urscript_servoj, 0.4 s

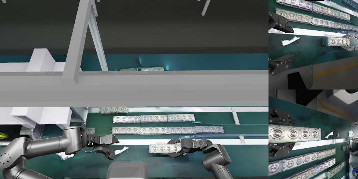R joints 50 -56 -36 -132 -16 14 76, 258 -261 104, 1 64 -77, 100 -1 0, 54. L joints 62 111 60 -148 74 47 -19, 248 76 156, 0 -51 -86, -100 0 0, 74. Camera 54 -39 1281, 48 1 -88, 0 -100 -1
servoj([0.8698, -0.9801, -0.6358, -2.3078, -0.2781, 0.2490, 1.3257]) # right
rq_move(128) # right
servoj([1.0781, 1.9304, 1.0535, -2.5772, 1.2838, 0.8136, -0.3259]) # left
rq_move(80) # left

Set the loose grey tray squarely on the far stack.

servoj([0.8681, -0.9560, -0.6414, -2.1510, -0.2573, 0.0988, 1.3779]) # right
rq_move(223) # right
servoj([1.0785, 1.9304, 1.0532, -2.5772, 1.2838, 0.8138, -0.3250]) # left
rq_move(77) # left
